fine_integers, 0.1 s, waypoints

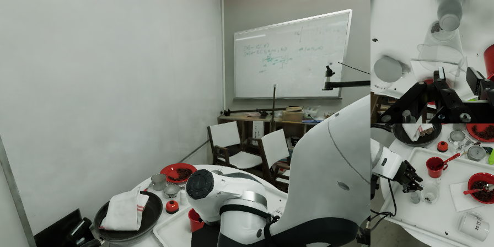R 594 69 139, 4 -56 -82, 97 21 -9, 33. Camera 396 561 647, 55 -80 -24, -83 -55 -6
59399,6900,13858,16452,21025,-6089,3250

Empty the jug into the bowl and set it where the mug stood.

61380,6374,13483,16000,20202,-6964,3249
